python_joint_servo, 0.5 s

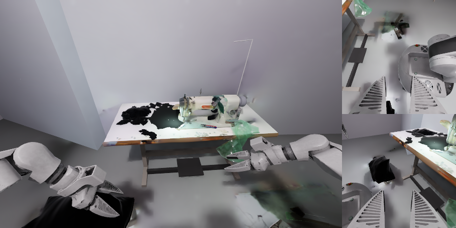R joints -49 -55 -3 -87 17 -12 69, 504 -267 77, 31 69 -66, 91 -41 0, 71. L joints 92 69 -25 -126 -15 23 -67, 311 236 82, 6 -52 -85, -99 -11 0, 67. Base. Camera 49 23 667, 84 1 -54, 1 -100 0
right.servo_j([-0.859, -0.958, -0.058, -1.518, 0.298, -0.214, 1.212])
right.gripper.move(0.071)
left.servo_j([1.608, 1.211, -0.441, -2.192, -0.259, 0.401, -1.165])
left.gripper.move(0.067)
base.move(0.000, 0.000, 0.000)

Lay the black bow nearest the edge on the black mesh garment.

base.move(0.025, 0.005, -0.014)
